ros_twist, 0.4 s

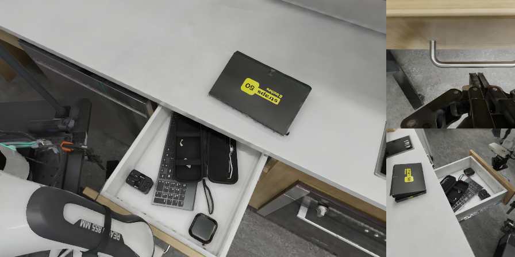R 419 -242 -120, 18 29 -94, 85 -53 0, 0. Camera 557 -244 658, 2 44 -90, 100 -6 -1

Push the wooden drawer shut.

twist: {linear: {x: 0.053, y: 0.084, z: -0.001}, angular: {x: 0.00, y: 0.00, z: 0.00}}
gripper: {position: 0.000}
